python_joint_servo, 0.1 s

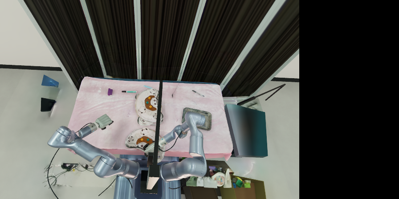R joints 87 -83 -14 -96 -129 39 -46, 198 9 79, 37 9 -92, -81 52 -28, 98, tips -27 67 139, -35 154 139, -40 79 98, -50 82 79, -68 78 74. L joints -34 -49 9 -93 109 56 0, 326 337 154, 0 0 -100, 70 -71 0, 26, tips -10 92 115, 6 118 140, 15 78 86, 28 81 72, 46 79 68. Camera -146 24 1382, 51 0 -86, 4 -100 3
right.servo_j([1.526, -1.441, -0.239, -1.671, -2.245, 0.675, -0.797])
right.gripper.move(0.098)
right.move_thumb(-0.027, 0.067, 0.139)
right.move_index(-0.035, 0.154, 0.139)
right.move_middle(-0.040, 0.079, 0.098)
right.move_ring(-0.050, 0.082, 0.079)
right.move_little(-0.068, 0.078, 0.074)
left.servo_j([-0.591, -0.857, 0.158, -1.616, 1.894, 0.978, -0.002])
left.gripper.move(0.026)
left.move_thumb(-0.010, 0.092, 0.115)
left.move_index(0.006, 0.118, 0.140)
left.move_middle(0.015, 0.078, 0.086)
left.move_ring(0.028, 0.081, 0.072)
left.move_little(0.046, 0.079, 0.068)

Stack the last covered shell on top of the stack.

right.servo_j([1.493, -1.508, -0.247, -1.606, -2.246, 0.677, -0.812])
right.gripper.move(0.103)
left.gripper.move(0.030)
left.move_index(0.006, 0.118, 0.139)
